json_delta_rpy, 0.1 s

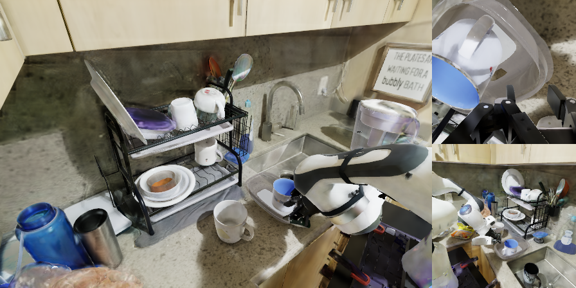R 375 68 225, 55 -7 -83, -42 84 -35, 43. Camera 219 598 791, 56 -65 -52, -76 -65 -1

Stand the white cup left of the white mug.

{"arm": {"position": {"x": 1.5, "y": -0.6, "z": 2.7}, "rotation": {"roll": 2.7, "pitch": 2.3, "yaw": 2.6}}}
